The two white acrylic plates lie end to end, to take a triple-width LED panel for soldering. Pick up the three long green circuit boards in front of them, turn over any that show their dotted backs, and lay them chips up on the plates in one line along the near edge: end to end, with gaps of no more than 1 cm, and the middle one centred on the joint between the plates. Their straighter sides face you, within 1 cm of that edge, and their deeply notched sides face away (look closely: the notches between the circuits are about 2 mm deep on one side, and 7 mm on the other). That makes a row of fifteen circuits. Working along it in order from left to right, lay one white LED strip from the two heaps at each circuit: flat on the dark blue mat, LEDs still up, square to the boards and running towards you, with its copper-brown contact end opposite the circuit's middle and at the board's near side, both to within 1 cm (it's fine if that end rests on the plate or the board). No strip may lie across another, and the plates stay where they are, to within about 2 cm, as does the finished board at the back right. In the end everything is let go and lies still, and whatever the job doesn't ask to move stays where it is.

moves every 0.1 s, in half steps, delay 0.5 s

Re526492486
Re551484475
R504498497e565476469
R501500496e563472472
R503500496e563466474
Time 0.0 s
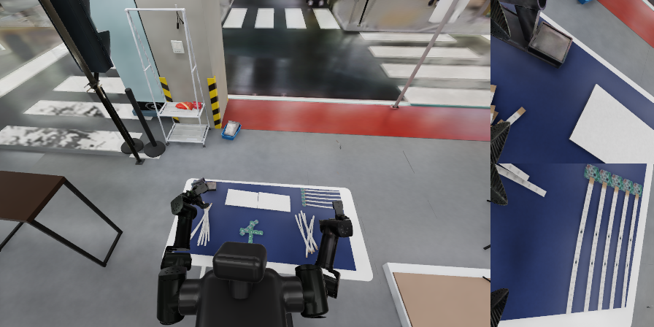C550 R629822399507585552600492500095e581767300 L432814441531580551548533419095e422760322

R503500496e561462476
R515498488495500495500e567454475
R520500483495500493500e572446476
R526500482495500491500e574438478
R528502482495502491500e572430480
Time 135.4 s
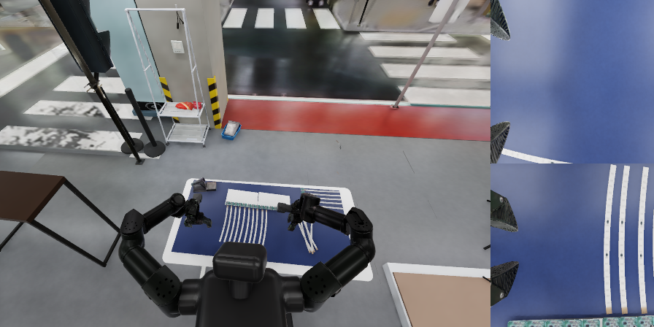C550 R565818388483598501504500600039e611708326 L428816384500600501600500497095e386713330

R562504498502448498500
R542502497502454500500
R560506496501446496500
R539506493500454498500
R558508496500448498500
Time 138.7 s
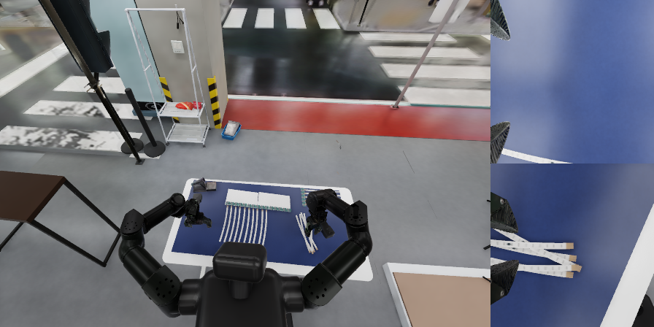C550 R596819374505599486405500469036e607704331 L428816384500600501600500497095e386713330

R499524496
R502514498
R502506500500500500489
R502504500500500500489
R504504501500500500491
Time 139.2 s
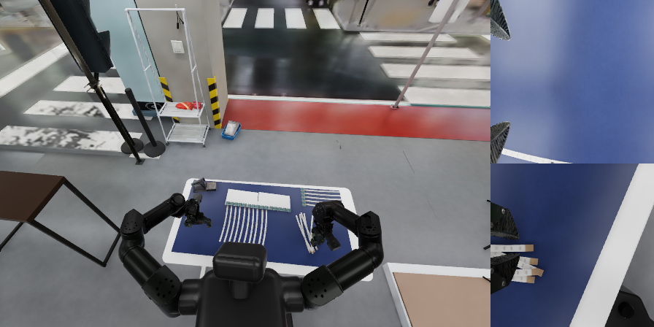C550 R601825360505599486405500470019e615705321 L428816384500600501600500497095e386713330

R508504503
R510486503
R510468503
R504458501
R499456504
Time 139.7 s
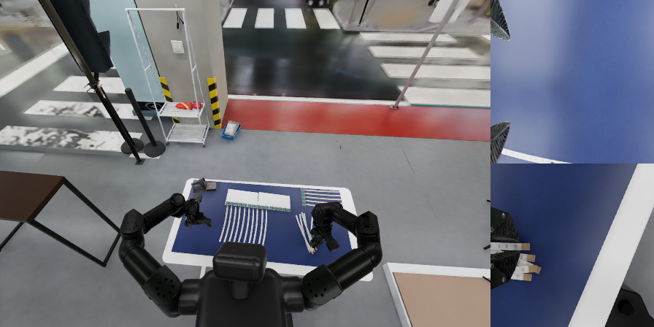C550 R600827359503599485405498470010e615706321 L428816384500600501600500497095e386713330

R499472506
R499490506
hold
hold
R491498507500512500500
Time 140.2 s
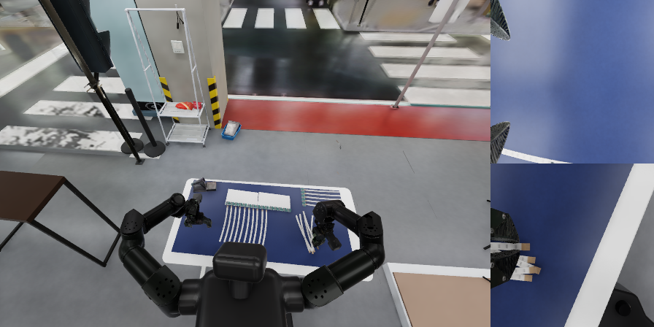C550 R602821359504599485405500470009e616704320 L428816384500600501600500497095e386713330

R484498514500524500500
R471498528502546500500
R460496533500564500500
R456498536498574500500
R455500538498578498500
R452500537498578498500
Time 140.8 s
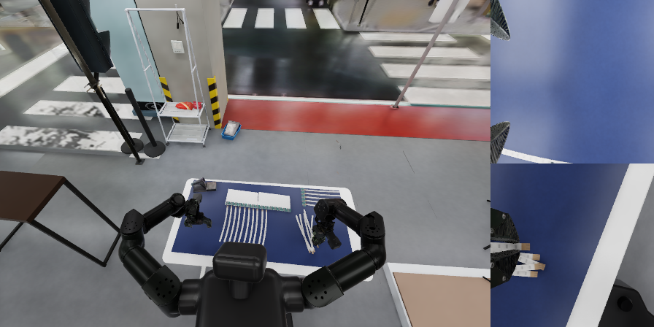C550 R600818360503599485403500476009e616703319 L428816384500600501600500497095e386713330

R450498533498578500500
R450500533500578502500
R446498535500578502500
R444498536498576500500
R442498538498576500500
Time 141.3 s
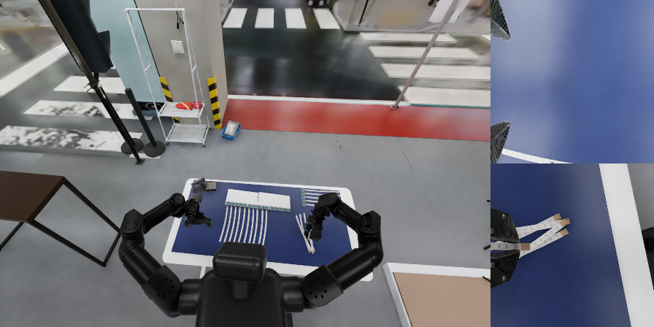C550 R589817371495599487407500537009e615704321 L428816384500600501600500497095e386713330

R440498538500576502500
R440498538500576502500
R440500538500576500500
R439502542500576500500
R437504541500576502500
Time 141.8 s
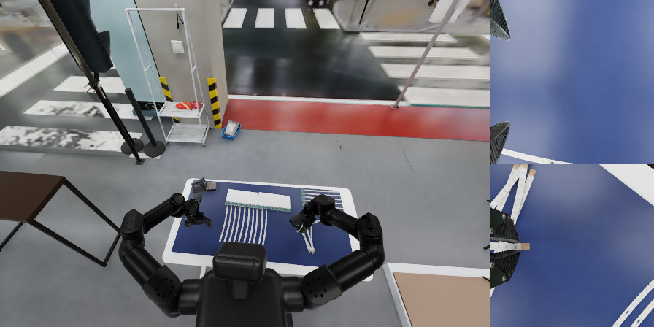C550 R579817380488599493450500586009e616705319 L428816384500600501600500497095e386713330

R441504542500576502500
R441506542498576502500
R439508544498578502500
R439512542498580502500
R438514538499580504500e433548531
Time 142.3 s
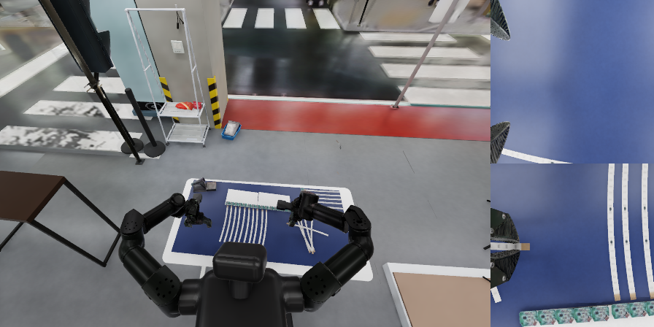C550 R564817392487599504527499596009e608709330 L428816384500600501600500497095e386713330

R438514536497584504500e439540524
R445512542498588502500
R448528537496578503500
R457546526494564503500
R476544517498532500500
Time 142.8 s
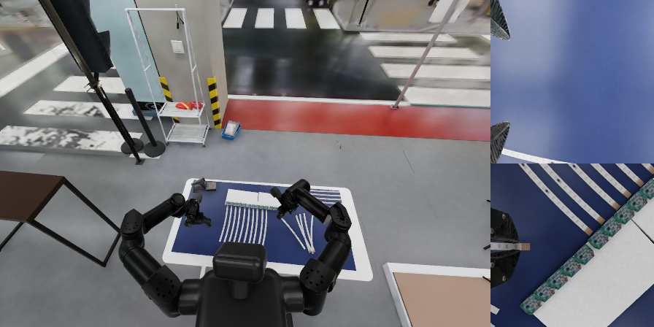C550 R553818403493599513579498562009e594721340 L428816384500600501600500497095e386713330

R491534511498508502500
R504518514
R506506515
R501500510
hold
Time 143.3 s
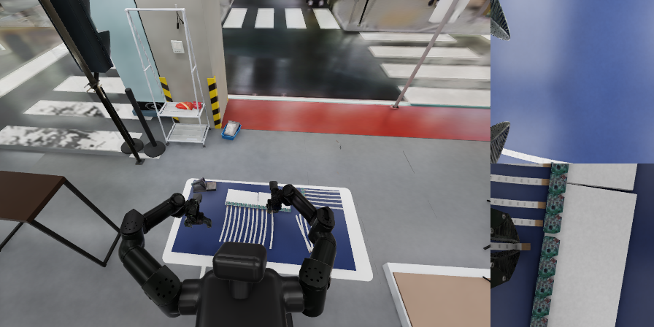C550 R540823413501599514600499500009e580731343 L428816384500600501600500497095e386713330

hold
hold
R502502500500500498509
R502502500500500498509
R500482500500498500507
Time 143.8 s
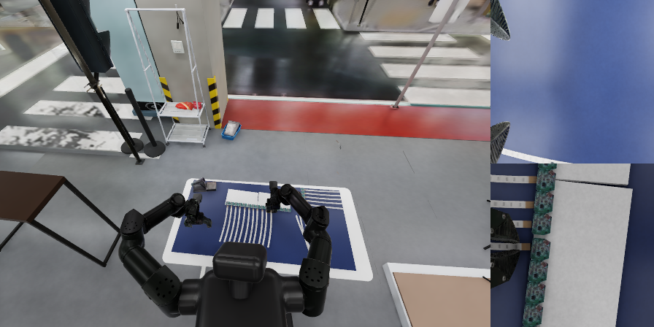C550 R539827416500599514600501496009e575731345 L428816384500600501600500497095e386713330

R502464500
R514462500500464500524
R530472498498430500524
R551476501499412496519
R555480501499402494508
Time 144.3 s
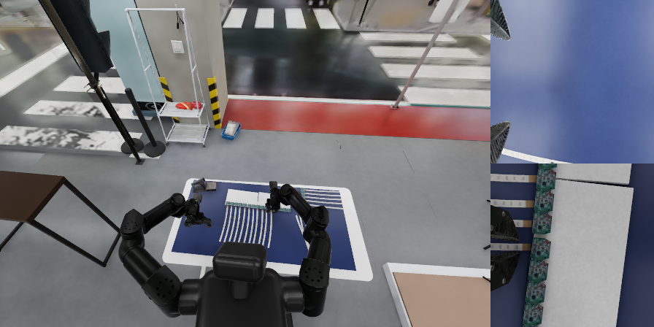C550 R540827416501599513600500497015e574730346 L428816384500600501600500497095e386713330

R559484492497388492500e535424505
R569486487495376491500e548420498
R576488478494364489500e557424488
R582492467492360485500e558434482
R586498461492366483500e552452479
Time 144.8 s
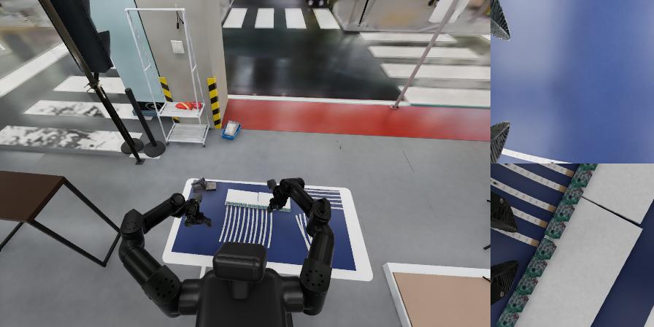C550 R543821415494599512594502533037e576723348 L428816384500600501600500497095e386713330

R577500472496386486500
R563500488499400492500
R558500492501404494500
R560502494503404494500
R558504492503404496500
